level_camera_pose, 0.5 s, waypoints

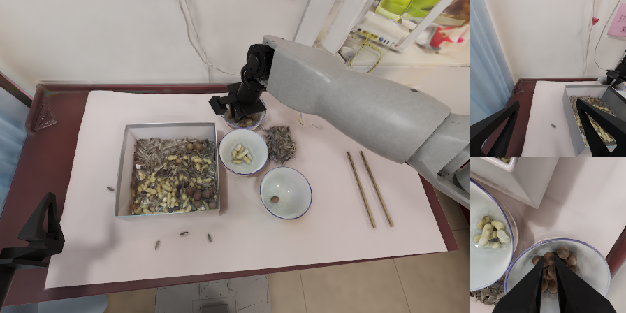R 59 548 354, -20 98 -8, -49 -3 87, 17. L -296 359 61, -7 14 99, 100 0 7, 89. Camera 603, 9 92 38, 100 -10 0
R515637339480598492451497587017 L426590265493514599600500507089

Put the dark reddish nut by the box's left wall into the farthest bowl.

R514636339480598492450497587031
